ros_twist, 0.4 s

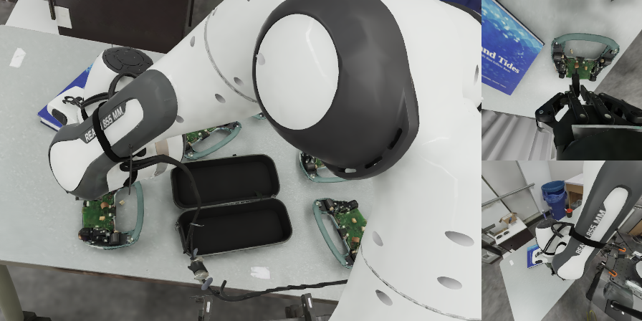R 457 296 97, -3 26 -97, -99 -12 0, 18. Camera 10 199 888, 52 -23 -82, -13 -97 18

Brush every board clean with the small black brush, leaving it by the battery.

twist: {linear: {x: -0.041, y: 0.083, z: 0.007}, angular: {x: 0.00, y: -0.01, z: 0.41}}
gripper: {position: 0.000}
